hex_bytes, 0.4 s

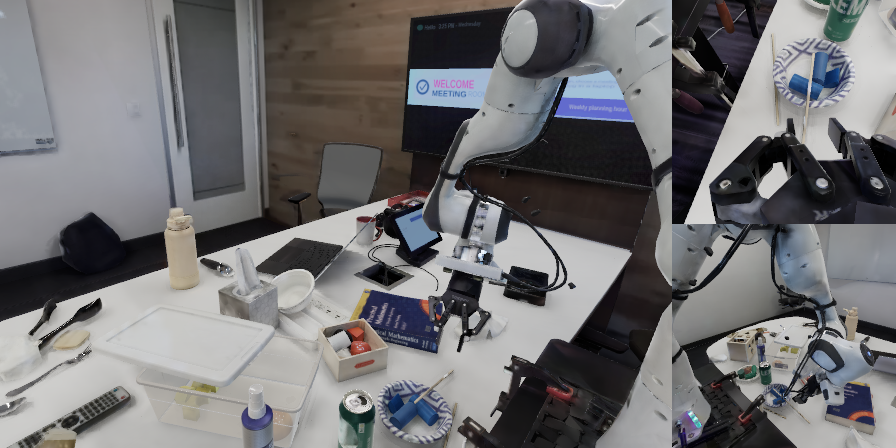R 266 527 699, -31 78 -54, -86 1 50, 42. Camera 646, 1 34 94, 100 -3 0

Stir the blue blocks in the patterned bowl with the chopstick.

7877F98687CD845896835
